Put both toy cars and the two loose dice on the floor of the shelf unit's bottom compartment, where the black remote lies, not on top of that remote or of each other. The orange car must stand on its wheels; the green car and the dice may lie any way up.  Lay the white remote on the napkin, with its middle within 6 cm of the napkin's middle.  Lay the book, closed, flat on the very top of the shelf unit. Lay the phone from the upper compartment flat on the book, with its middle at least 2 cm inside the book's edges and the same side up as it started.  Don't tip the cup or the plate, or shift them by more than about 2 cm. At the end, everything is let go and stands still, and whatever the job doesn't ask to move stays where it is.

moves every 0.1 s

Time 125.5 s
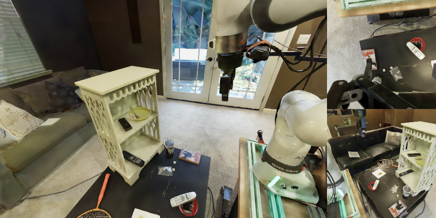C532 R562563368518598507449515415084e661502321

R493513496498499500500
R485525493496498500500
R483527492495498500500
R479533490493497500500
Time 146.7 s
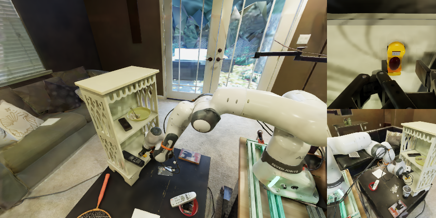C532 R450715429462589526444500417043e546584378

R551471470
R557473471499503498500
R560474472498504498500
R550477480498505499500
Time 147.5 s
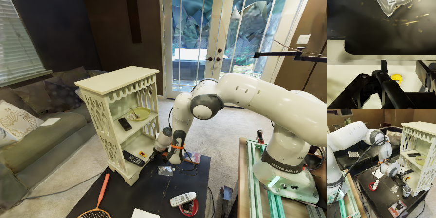C532 R473712418466591523444500417043e543565374

R547492499497504497500
R546496502496503497500
R550500504496502497500
R541498504496501499500
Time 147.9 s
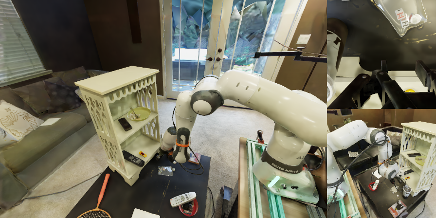C532 R487715420472594521442501419043e545563378

R541500504
R541501504
R544504504499501501500
R536503502
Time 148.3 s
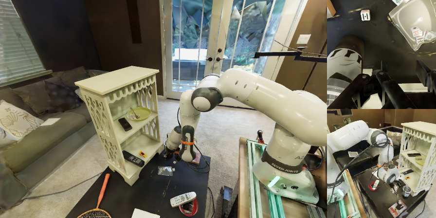C532 R498718422473594519441500419043e548563384

R536505503
R535506504
R535506505
R533505506
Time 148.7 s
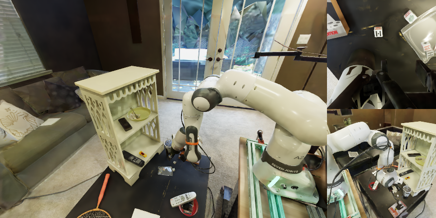C532 R506721423474595519441500419043e550565387

R528503506
R523501505
R519499504
R516498503501501502500
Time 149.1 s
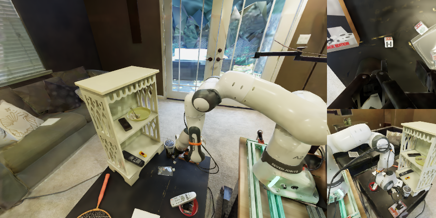C532 R513724425474595519441500420043e551568390

R515497503
R514497503
R515497503
R515497503
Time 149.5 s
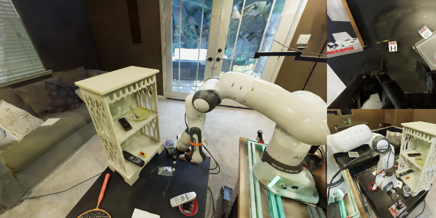C532 R515725426474595519440500420043e552569391

R513496502
R510494502
R508493501
R506493501
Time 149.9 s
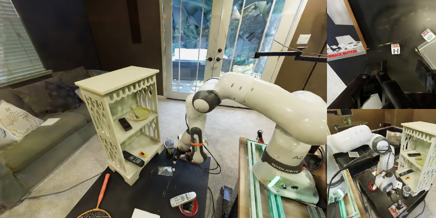C532 R517726426474595519440500420043e552570391

R506493501
R506493501
R506494500
R505495500
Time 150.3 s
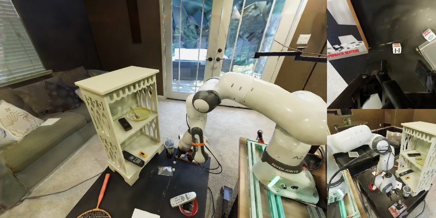C532 R518725426473594520440499420043e552569391

R502496499
R500496499
R499497500
R498497500
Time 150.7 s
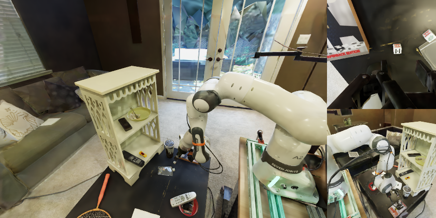C532 R518724426472594520440499420043e552569391

R499498500
hold
hold
hold
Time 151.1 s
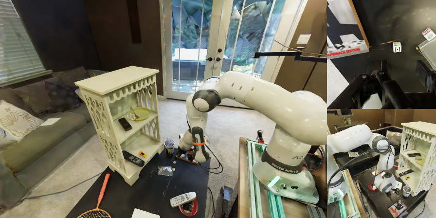C532 R518724426472594520440499420043e552569391

hold
hold
hold
R495514500500497499500
R491527501500494499500
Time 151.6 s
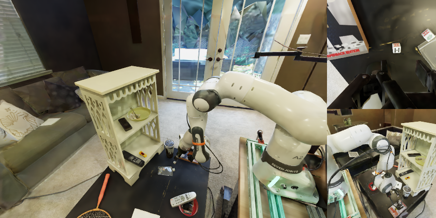C532 R518724426472594519441499419043e553570391

R488541504501494499500
R486553507501494500500
R488546506501495501500
R489544506501496502500
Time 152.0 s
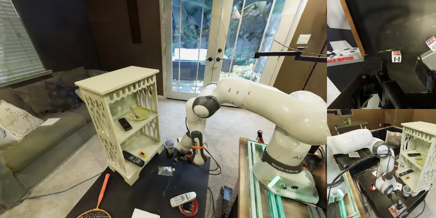C532 R516732426473595518444500417043e553576391

R490540507501497502500
R491531507
R492523506
R494516504
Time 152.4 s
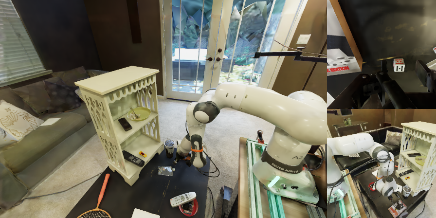C532 R515740427472594518444500417043e554584392

R495512503
R496510502
R497508502
R499506502500499500460
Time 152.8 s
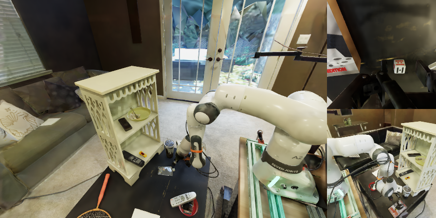C532 R514742427471594518446500416043e555586392

R500503501500500500460
R500501500500500500460
R500499499500500500468
R500499499500500500478
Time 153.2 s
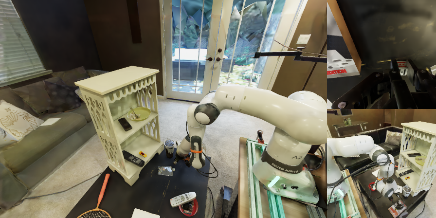C532 R514743428471594518446500416015e556588393

R500499499500500500485
R501499499500501500485
R501499499500501500485
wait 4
R501498500
R501498500
R501484499
R501470499
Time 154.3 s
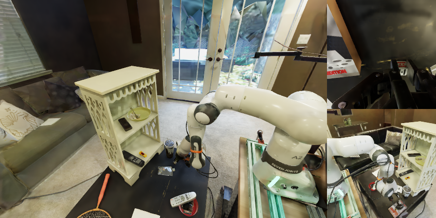C532 R514742428471594518445500416015e556586393

R500460499e495458505
R500453500e496452506
R501462499
R502473497
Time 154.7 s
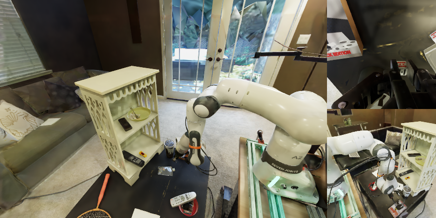C532 R513733428471594519445500417015e555578393

R504484498
R504491498
R503494500
R501495501
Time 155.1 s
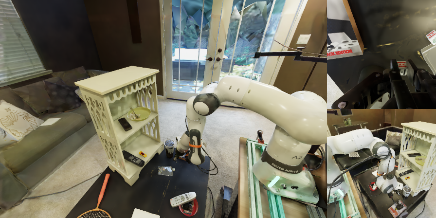C532 R514731427472594518445500417015e554575394

R499494502
R499495502
R499497501
hold
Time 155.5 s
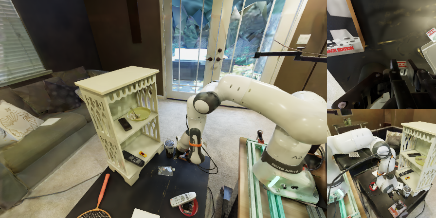C532 R514730428471594518445500416015e555574394

hold
hold
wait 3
R487494496501501501490
R474487492501502501490
